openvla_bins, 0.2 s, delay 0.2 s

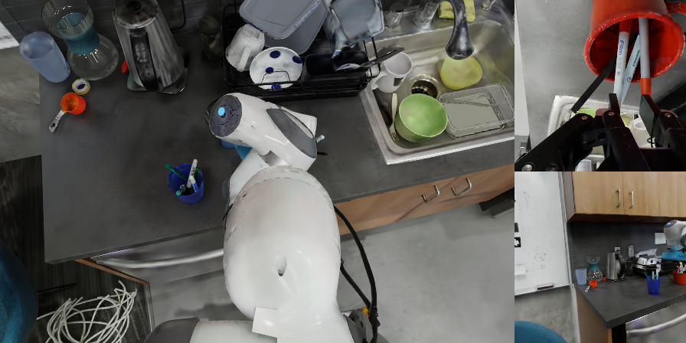R 119 -77 898, 50 4 87, -46 -84 30, 28. Camera 932, 1 -36 -93

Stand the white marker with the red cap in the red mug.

118 125 104 118 114 134 79
